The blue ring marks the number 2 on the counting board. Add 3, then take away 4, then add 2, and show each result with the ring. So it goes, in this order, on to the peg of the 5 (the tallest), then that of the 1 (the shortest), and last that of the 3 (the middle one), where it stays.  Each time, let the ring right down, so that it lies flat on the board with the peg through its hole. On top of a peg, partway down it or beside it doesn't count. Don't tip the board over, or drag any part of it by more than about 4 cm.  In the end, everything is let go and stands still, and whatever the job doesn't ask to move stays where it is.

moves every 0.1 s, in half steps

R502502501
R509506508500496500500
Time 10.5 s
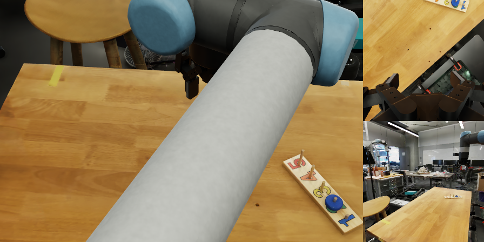C547 R512632380502600501570499428085

R521514516500490500500
R534526525500482500500
R549538535499476502500
R564552543497468500500
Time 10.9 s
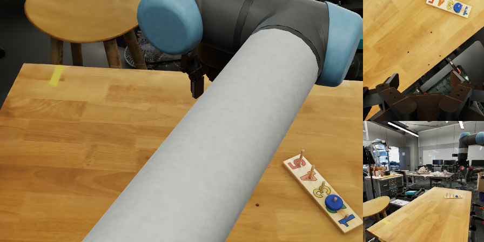C547 R516634383502600501574499433085

R577564549497462500500
R590576552497456500500
R601588554497452500500
R611598552497446500500
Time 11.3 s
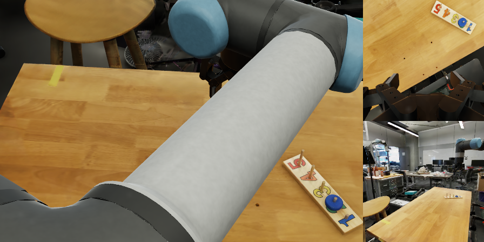C547 R526642390502600501585499447085

R621608550497442500500
R626616544497438503500
R631624538497436503500
R634632529497436503500
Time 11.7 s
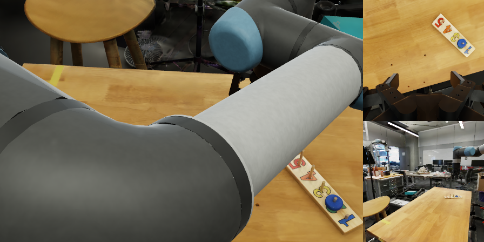C547 R541655396502600501595499470085

R633636521499434502500
R631640511499434502500
R626640502499434502500
R621640492499436502500
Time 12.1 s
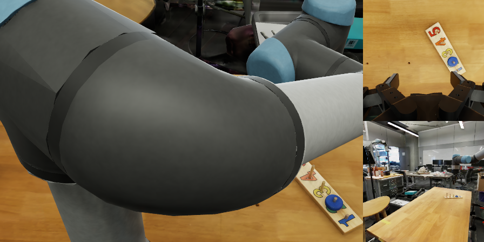C547 R557671399501600501600499498085

R614638485499438502500
R605634478499440502500
R595626474499444502500
R585618470499448502500
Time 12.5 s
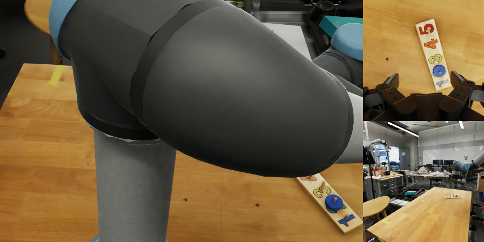C547 R571686397501600501597499523085

R573608468497452503500
R562596469497458503500
R549582471499464502500
R538566475499472502500
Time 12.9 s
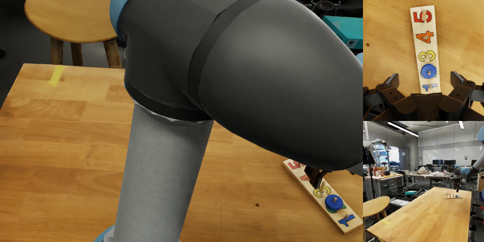C547 R579697394500600501591499540085

R526550480499480502500
R515534486499488502500
R506522490499494502500
R501514493
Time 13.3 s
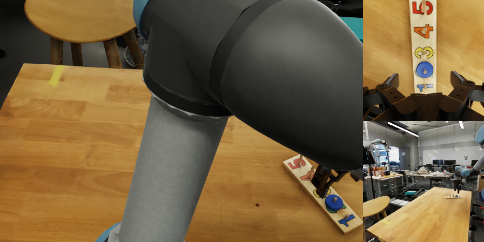C547 R582701393501600501589499546085

R498510493
R497508495
R497508495
R497506495
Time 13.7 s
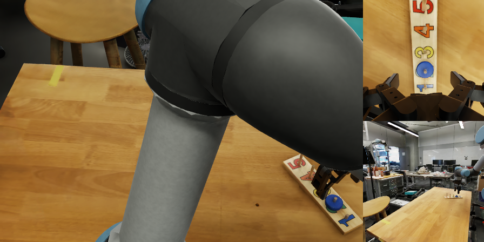C547 R582702392500600500588500547085

R498504496
R498502496
hold
hold
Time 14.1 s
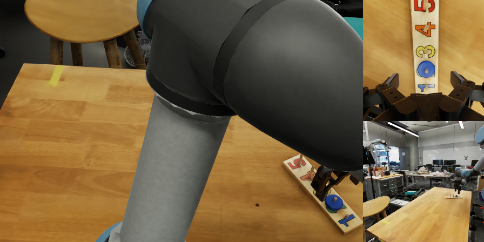C547 R582703392500600500589500547085

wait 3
R503520503
R509558502
R510578504
R509570502
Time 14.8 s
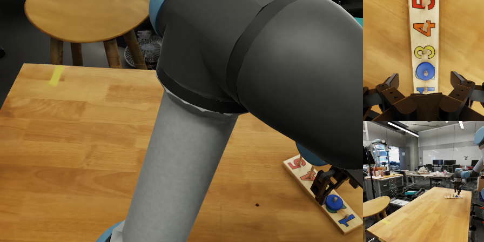C547 R582706392500600500589500547085

R504552501
R503530500
R501516498
R500508500
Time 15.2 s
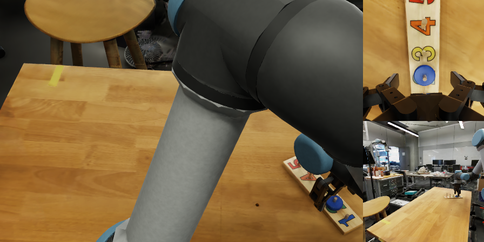C547 R583712392500600500589500547085

R500504500
hold
hold
hold
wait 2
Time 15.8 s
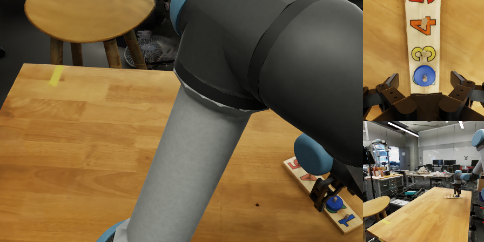C547 R583713392500600500589500547085

R500500500500502500460
R500500500500502500460
R500500500500502500460
hold
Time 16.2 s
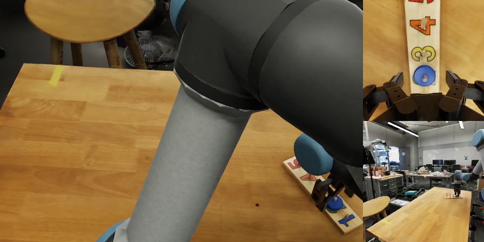C547 R583713392500600500589500546063

R500500500500500500460
R500500500500500500460
R500500500500500500460
R500500500500500500460
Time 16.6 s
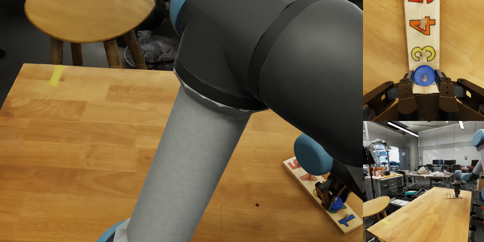C547 R583713392500600500589500546035

R500498500500500500465
R500498500500500500465
R500498500500500500465
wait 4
R502492501
R502484501
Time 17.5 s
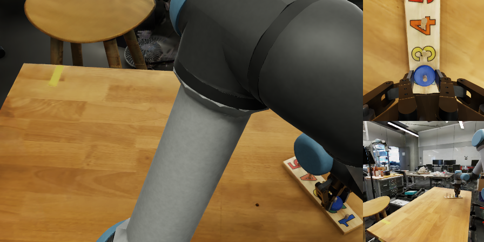C547 R583713392500600500589500546035

R502468501
R503452503
R503438503
R503430503
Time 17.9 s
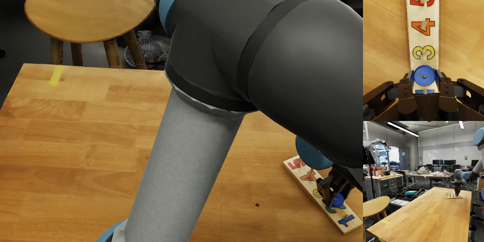C547 R582708392499600500589501546035

R503436503
R502444501
R502460501
R503472503
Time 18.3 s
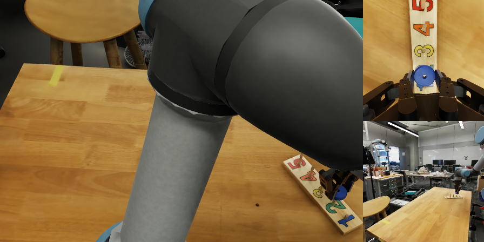C547 R582702392499600500589501546035

R503482503
R503488503
R503492503
R503494503
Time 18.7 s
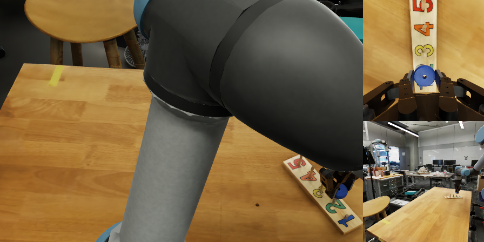C547 R582701392499600500589501546035

R503494503
R503496503
R503498503
hold
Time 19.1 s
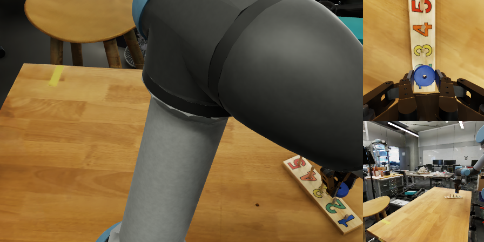C547 R583700392500600500589500546035

hold
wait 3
R487498533
R452492609
R410486682
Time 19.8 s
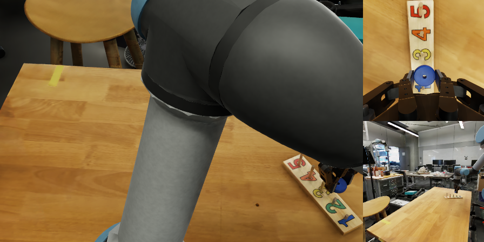C547 R581699397500600500589500546035

R393486701
R407488661
R433494606
R460498558
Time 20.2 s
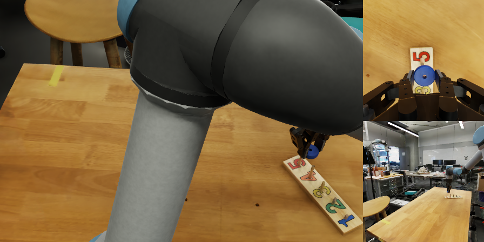C547 R571698417500600500589500546035

R478500528
R489502512
R493502505
R496504502
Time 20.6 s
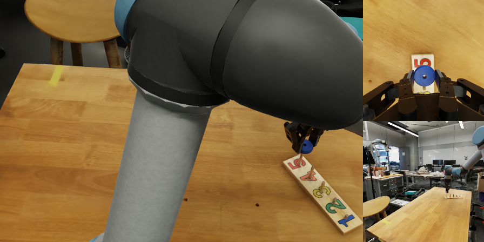C547 R569698419500600500589500546035

hold
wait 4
R500502497
R500504497
R500508497
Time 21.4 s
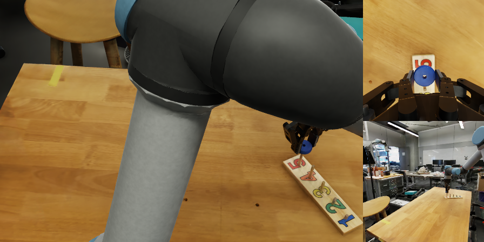C547 R569698420500600500589500546035

R500508497
R500510497
R501510498
R501510498
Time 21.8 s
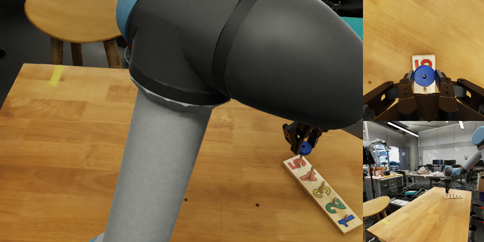C547 R569699419500600500589500546035

R501510498
R501510498
R500510497
R500512497
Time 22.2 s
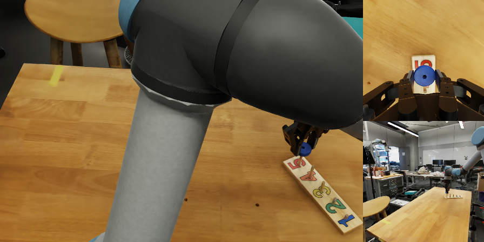C547 R569700420500600500589500546035

R500514497
R500514497
R501516498
R501516498
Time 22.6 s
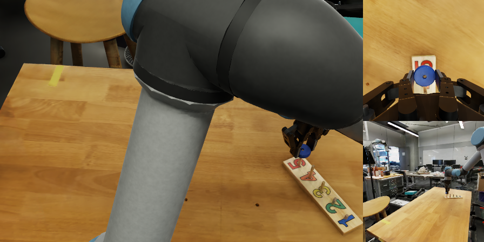C547 R569701419500600500589500546035

R501516498
R501516498
R501516498
R500518497
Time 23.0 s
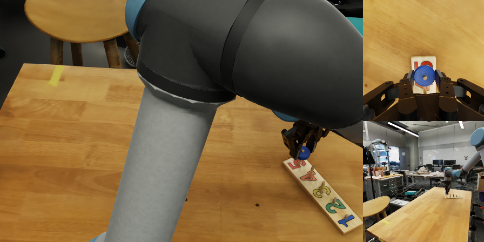C547 R569703420500600500589500546035

R500518497
R500518497
R500518497
R501516498
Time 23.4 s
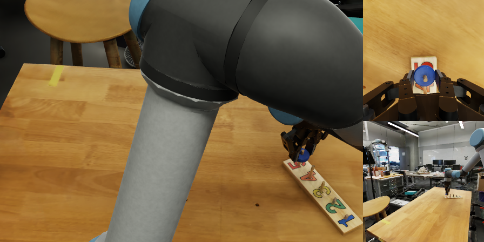C547 R569705419500600500589500546035

R501516498
R501516498
R501516498
R500518497
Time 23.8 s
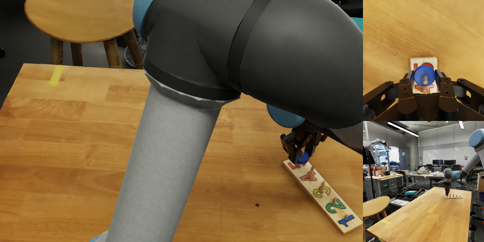C547 R569707420500600500589500546035

R500518497
R500514497
R501512498
R501512498
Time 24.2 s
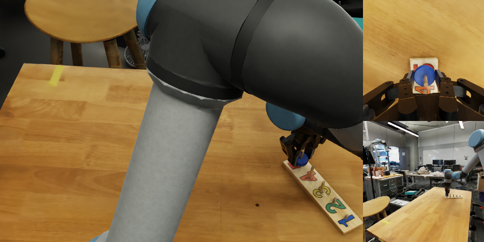C547 R569709419500600500589500546035

R501510498
R501512498
R500510497
R500510497
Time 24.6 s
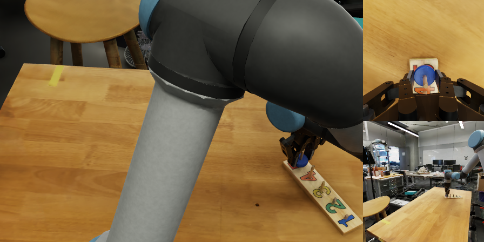C547 R569710419500600500589500546035

R500510497
R501510498
R501510498
R501510498
